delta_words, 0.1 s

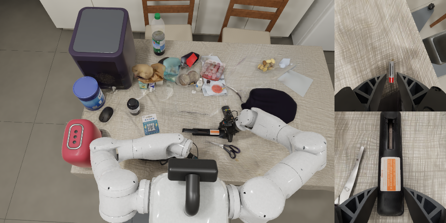R 305 1218 387, -42 91 2, 5 0 100, 41. L 91 1187 223, 16 98 -7, -43 1 -90, 27. Camera 1234, 0 92 39, 100 0 0

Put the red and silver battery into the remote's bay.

R right 0 close 14 L left 1 up 1 away 2 tipaway 0 open 1
